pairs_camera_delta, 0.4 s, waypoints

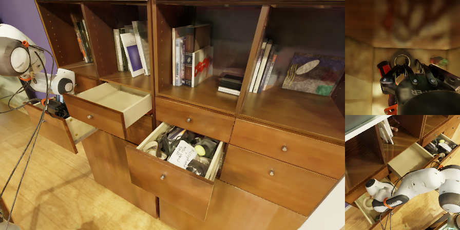R -645 80 995, -20 95 25, -89 -28 35, 33. Camera 320, 2 -85 -53

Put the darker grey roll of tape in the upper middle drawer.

position x=+0 y=+2 z=+0 rotation rx=+0.2 ry=-0.3 rz=-0.3 grip=-1
